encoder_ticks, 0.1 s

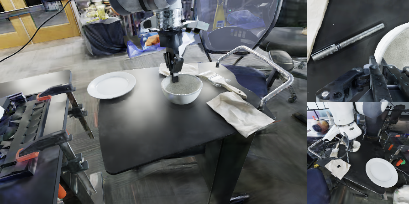R joints -21 46 33 -115 -59 138 -125, 546 91 49, -1 -21 -98, -3 -98 21, 8. Camera 334 -423 388, 19 76 -62, 95 -30 -9
1810,2571,2419,742,1381,3614,625,8

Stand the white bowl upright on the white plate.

1802,2557,2428,734,1391,3608,617,0
